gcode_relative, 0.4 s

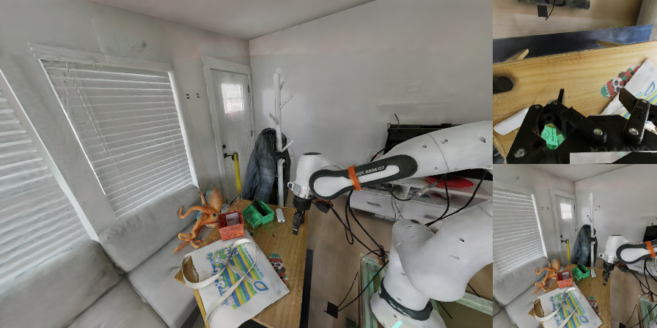R 376 14 110, 8 18 -98, -6 98 17, 88. Camera 236 571 654, 53 -77 -36, -84 -53 -9

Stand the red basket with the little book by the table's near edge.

G91 G1 X37.6 Y14.4 Z7.3 A-1.7 B0.2 C5.5 S79.1
